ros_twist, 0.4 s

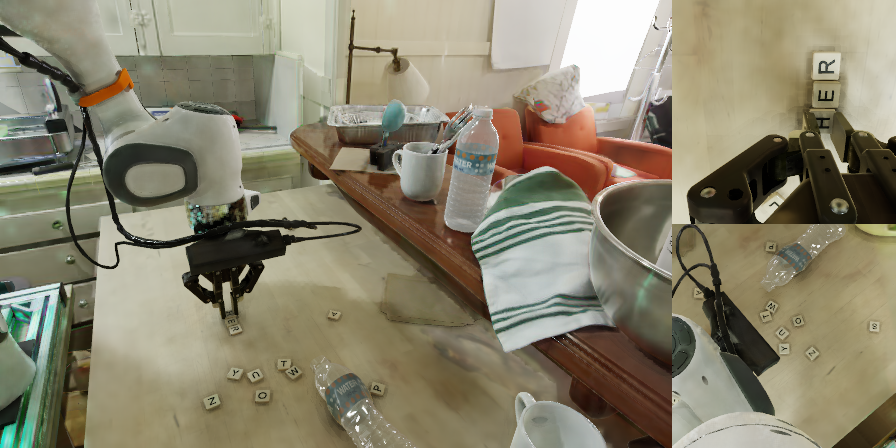R 364 -15 15, 0 0 -100, -100 -1 0, 17. Camera 280 -588 474, 40 79 -46, 90 -43 3

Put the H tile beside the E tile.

twist: {linear: {x: -0.001, y: 0.000, z: -0.001}, angular: {x: 0.00, y: 0.00, z: 0.00}}
gripper: {position: 0.000}
